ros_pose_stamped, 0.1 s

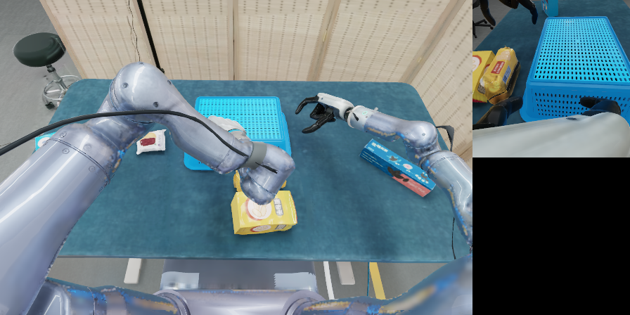R 539 -176 133, -15 86 -50, 99 14 -6, 72, tips -7 85 129, -16 144 142, -21 81 86, -34 82 69, -52 82 66. L 408 48 138, -5 11 -99, 99 15 -4, 94, tips -5 71 138, 6 154 143, 16 75 90, 28 82 72, 46 81 66. Camera -4 -2 704, 58 2 -82, 4 -100 0
right_pose: {position: {x: 0.5392, y: -0.1761, z: 0.1327}, orientation: {x: -0.578, y: -0.643, z: -0.310, w: 0.395}}
right_gripper: {position: 0.0724}
right_thumb: {thumb_x: -0.0072, thumb_y: 0.0850, thumb_z: 0.1294}
right_index: {index_x: -0.0161, index_y: 0.1443, index_z: 0.1421}
right_middle: {middle_x: -0.0214, middle_y: 0.0806, middle_z: 0.0857}
right_ring: {ring_x: -0.0336, ring_y: 0.0825, ring_z: 0.0686}
right_little: {little_x: -0.0518, little_y: 0.0819, little_z: 0.0662}
left_pose: {position: {x: 0.4081, y: 0.0480, z: 0.1378}, orientation: {x: -0.651, y: -0.757, z: -0.024, w: 0.056}}
left_gripper: {position: 0.0945}
left_thumb: {thumb_x: -0.0050, thumb_y: 0.0711, thumb_z: 0.1375}
left_index: {index_x: 0.0060, index_y: 0.1540, index_z: 0.1432}
left_middle: {middle_x: 0.0160, middle_y: 0.0752, middle_z: 0.0901}
left_ring: {ring_x: 0.0281, ring_y: 0.0824, ring_z: 0.0721}
left_little: {little_x: 0.0455, little_y: 0.0806, little_z: 0.0664}

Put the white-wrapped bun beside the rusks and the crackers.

right_pose: {position: {x: 0.5390, y: -0.1761, z: 0.1326}, orientation: {x: -0.579, y: -0.643, z: -0.310, w: 0.395}}
right_gripper: {position: 0.0802}
right_thumb: {thumb_x: -0.0072, thumb_y: 0.0851, thumb_z: 0.1293}
right_index: {index_x: -0.0161, index_y: 0.1440, index_z: 0.1421}
left_pose: {position: {x: 0.4150, y: 0.0763, z: 0.1376}, orientation: {x: -0.642, y: -0.764, z: -0.054, w: 0.046}}
left_gripper: {position: 0.1006}
left_thumb: {thumb_x: -0.0050, thumb_y: 0.0714, thumb_z: 0.1374}
left_index: {index_x: 0.0061, index_y: 0.1536, index_z: 0.1433}
